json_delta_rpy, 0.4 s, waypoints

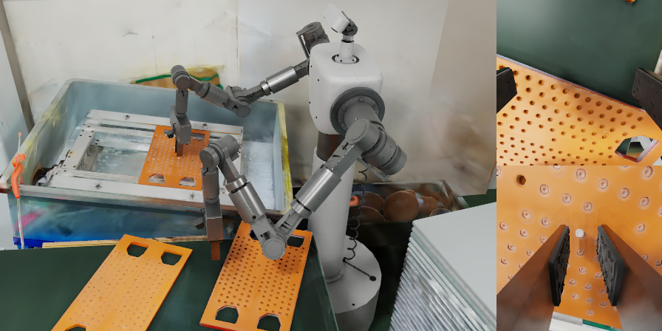R 590 -221 3, 12 -2 -99, 24 -97 5, 20. L 478 429 80, -1 -1 -100, 4 -100 1, 94. Camera 504 1620 1180, -9 -82 -56, -99 11 0

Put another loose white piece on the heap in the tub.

{"right": {"position": {"x": 0.9, "y": 2.4, "z": -18.6}, "rotation": {"roll": -0.2, "pitch": 0.1, "yaw": 0.5}}, "left": {"position": {"x": 0.0, "y": -0.1, "z": 0.0}, "rotation": {"roll": -0.1, "pitch": 0.0, "yaw": -0.1}}}
